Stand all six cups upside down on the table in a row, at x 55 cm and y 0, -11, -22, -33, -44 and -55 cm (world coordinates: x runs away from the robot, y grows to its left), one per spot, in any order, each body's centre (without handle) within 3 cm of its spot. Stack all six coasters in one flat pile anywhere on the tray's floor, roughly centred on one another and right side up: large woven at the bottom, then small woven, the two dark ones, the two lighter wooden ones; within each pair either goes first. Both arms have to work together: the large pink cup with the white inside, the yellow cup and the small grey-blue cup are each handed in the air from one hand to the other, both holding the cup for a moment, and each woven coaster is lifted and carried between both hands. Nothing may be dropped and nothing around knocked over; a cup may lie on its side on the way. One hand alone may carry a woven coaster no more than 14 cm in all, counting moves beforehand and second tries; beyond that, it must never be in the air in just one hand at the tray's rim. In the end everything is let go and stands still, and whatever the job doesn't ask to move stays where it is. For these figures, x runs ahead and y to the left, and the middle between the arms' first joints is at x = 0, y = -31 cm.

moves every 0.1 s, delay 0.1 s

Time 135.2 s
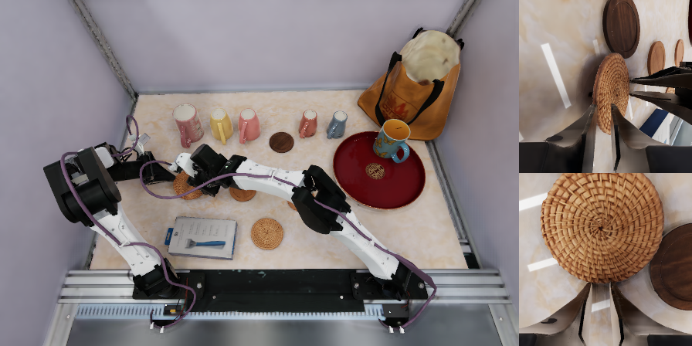C561 R445711351436574520529499596019 L422703361576549541561423479015

R499502500500499503500 L520489487491501488500
R499502500500499503500 L522486487491501488500
R499502501500499503500 L523484486491500488500
R499502500500499503500 L524484486491501488500
R499502501500499503500 L524483486491501488500
R499502500500499503500 L524483486491501488500
R499502500500499503500 L524483486491501488500
R499502500500499503500 L524483486491501488500
R499502501500499503500 L524483486491501488500
R499502501500499503500 L524483486491501488500
R499502500500499503500 L524483486491501488500
R499502501500499503500 L524483486491501488500
R499502501500499503500 L524483486491501488500
R499502500500499503500 L524483486491501488500
R499502501500499503500 L524483486491501488500
R499502500500499503500 L524483486491501488500
R499502500500499503500 L524483486491501488500
R499502500500499503500 L522480486491501487506
R499502500500499503500 L521478487490501485506
R499502500500499503500 L520475487490501484507
R499502501500499503500 L517473489490501483500
R500502500 L513475493493500485500
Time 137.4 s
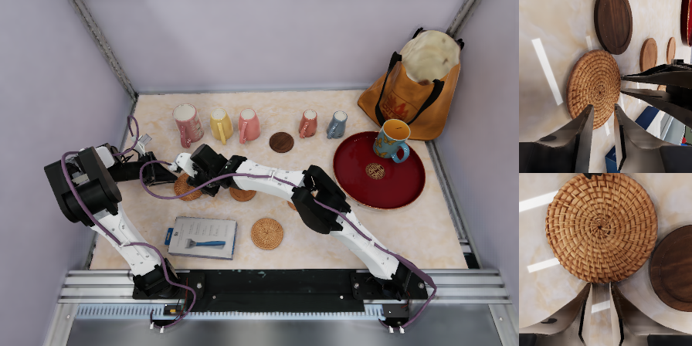C561 R445711351436574521529499596019 L424702359578548539558420482022

L505477500497499488500
R503501500 L503479502500498489500
R505501500 L503479504501498490500
R506501500 L502480505501498490500
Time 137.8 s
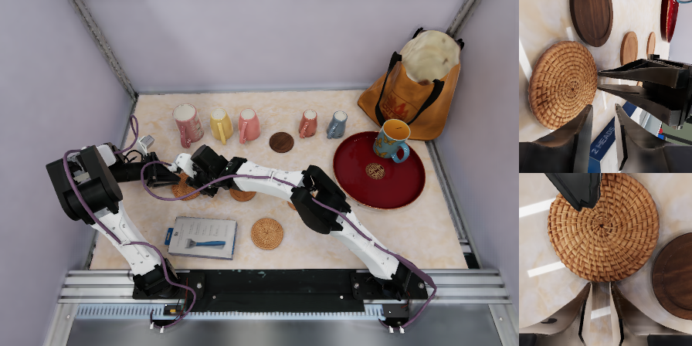C561 R443711351433571520528499596019 L428698356584543534549413489023

R507501500 L502480505501498490500
R507501500 L502483506501499491500
R507501500 L502486505502499492500
R507501500 L502489505502499493500
